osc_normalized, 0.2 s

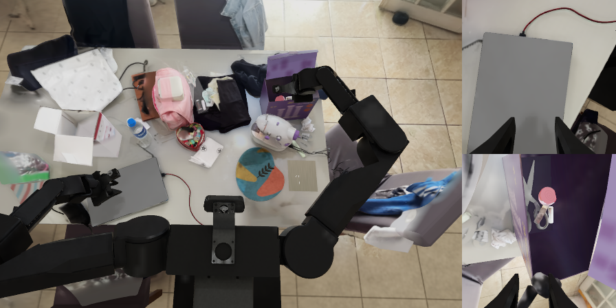R 562 -264 261, 31 -4 -95, 95 7 31, 26. L 195 396 211, 21 -38 -90, -87 -49 1, 34. Camera 2 -17 1172, 32 0 -95, 2 -100 0

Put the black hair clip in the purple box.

[0.165, -0.055, -0.047, -0.062, -0.005, 0.035, 0.56, 0.000, 0.000, 0.000, 0.000, 0.000, 0.000, 0.32]
